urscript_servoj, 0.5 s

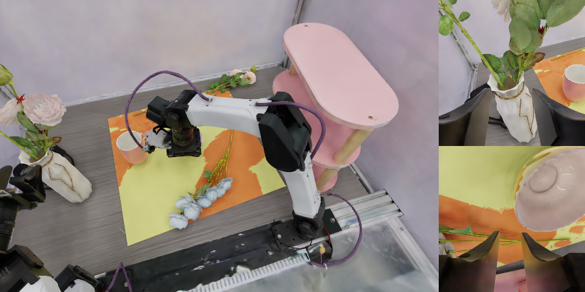R joints 46 116 98 -61 7 -38, 313 -43 90, 21 6 -98, 97 -13 20, 28. L joints 39 20 25 4 47 5, 238 343 285, 99 -14 10, -11 -97 -20, 49. Camera -124 -3 736, 55 -15 -82, -28 -96 0
servoj([0.7944, 2.0228, 1.7081, -1.0563, 0.1194, -0.6646]) # right
rq_move(172) # right
servoj([0.6858, 0.3561, 0.4448, 0.0705, 0.8165, 0.0841]) # left
rq_move(110) # left

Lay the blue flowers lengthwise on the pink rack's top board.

servoj([0.7907, 1.8054, 1.4355, -0.8209, 0.3362, -0.2712]) # right
rq_move(108) # left
